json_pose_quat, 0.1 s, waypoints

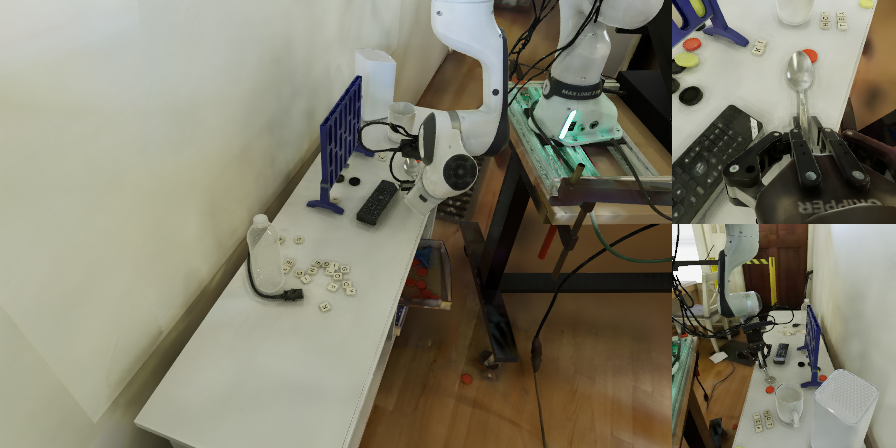R 353 87 15, 7 -71 -70, -100 -9 -1, 19. Camera 566 1070 825, 1 -72 -69, -100 0 -1
{"arm": {"position": [0.353, 0.087, 0.015], "rotation": [0.257, 0.682, -0.622, 0.286], "gripper": 0.019}}

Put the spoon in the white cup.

{"arm": {"position": [0.354, 0.086, 0.017], "rotation": [0.259, 0.680, -0.624, 0.286], "gripper": 0.000}}
